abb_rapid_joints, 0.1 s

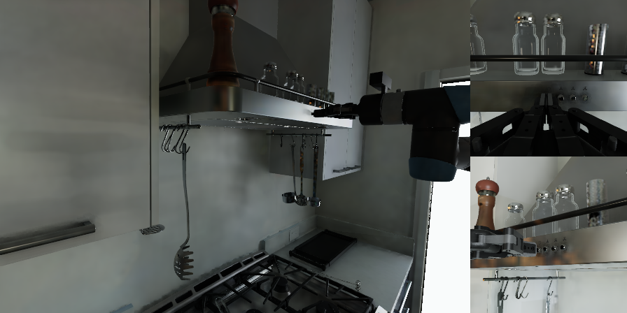R joints -201 -105 92 -167 -69 0, 548 29 776, 100 0 0, 0 -100 0, 1. Camera 259 664 701, 70 -71 -8, -71 -71 2
MoveAbsJ [-200.9,-105.2,92.4,-167.2,-69.3,0.1], vmax, fine, tool0;
g_MoveTo 1.1;

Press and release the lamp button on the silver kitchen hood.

MoveAbsJ [-200.6,-104.8,92.2,-167.4,-69.7,0.1], vmax, fine, tool0;
g_MoveTo 0.4;
